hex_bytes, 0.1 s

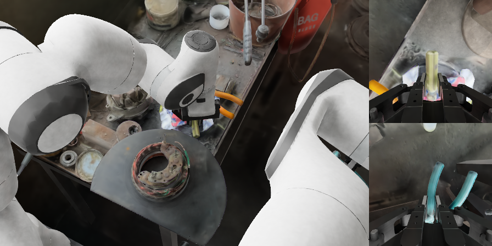R 339 796 338, 0 100 0, -66 0 -75, 11. L 28 1021 567, -2 100 -3, -99 -2 -12, 17. Camera 1102, 0 88 48, 100 0 0

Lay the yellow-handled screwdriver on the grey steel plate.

800800800800800800FFF80779767E8157DE862FFF
